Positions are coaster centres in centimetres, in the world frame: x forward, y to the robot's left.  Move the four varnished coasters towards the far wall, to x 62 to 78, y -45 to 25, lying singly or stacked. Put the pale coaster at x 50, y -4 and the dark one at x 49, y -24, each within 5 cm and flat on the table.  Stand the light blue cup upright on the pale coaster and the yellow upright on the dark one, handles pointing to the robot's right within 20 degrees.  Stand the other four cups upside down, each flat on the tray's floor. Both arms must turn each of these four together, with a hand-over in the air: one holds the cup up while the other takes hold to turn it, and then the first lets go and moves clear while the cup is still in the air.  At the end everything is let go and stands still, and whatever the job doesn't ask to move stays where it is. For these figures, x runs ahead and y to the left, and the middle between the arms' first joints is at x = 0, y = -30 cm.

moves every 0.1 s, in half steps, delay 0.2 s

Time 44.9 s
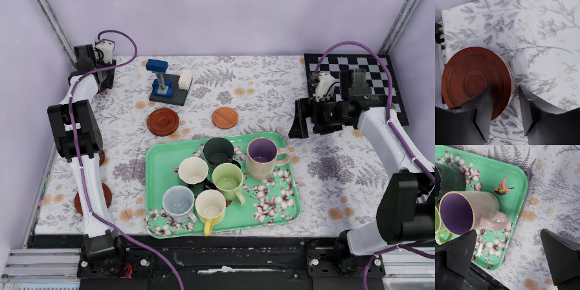C559 R551698380450575543585534540089 L389729458496563577596523486032

L504420477495500498500
L502410477
L500410485
L498410495
L497410501508498501500
L498410505510498502500
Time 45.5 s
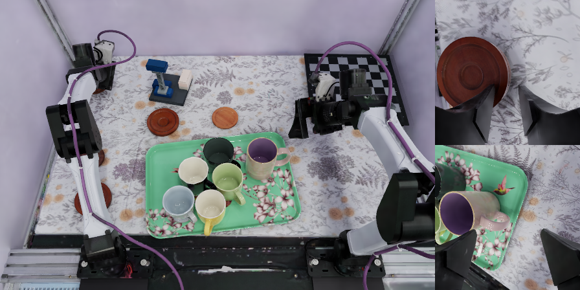C559 R551698380450575543585534540088 L390729455498569573597520484032

L497410507512498503500
L496410509514498504500
L495412511514498504500
L496424514514498504500
L497452512510498502500
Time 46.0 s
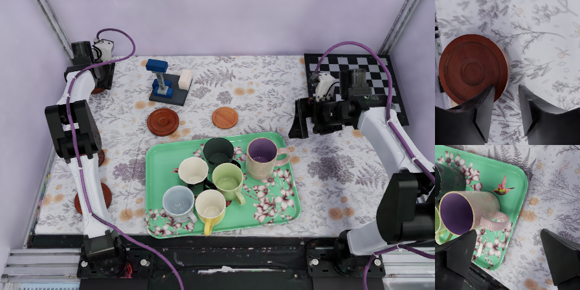C559 R551698380450575543585534540088 L390726454498569572597520484032

L498492504
L500524496
L500534496495500498500
L500532496
L500532496
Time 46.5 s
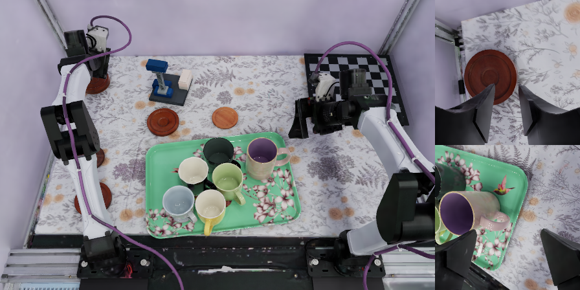C559 R551698380450575543585534540088 L389714456497564577596522486032

L500532496
L500530496
L500530496
L501526498
L500522500
L501516503
L501506503
hold
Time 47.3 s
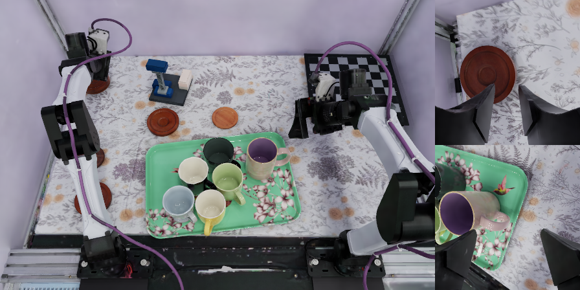C559 R551698380450575543585534540088 L389717455497565576597521485032

L501492503
L501492503
L501494503
L502494501
L502494501
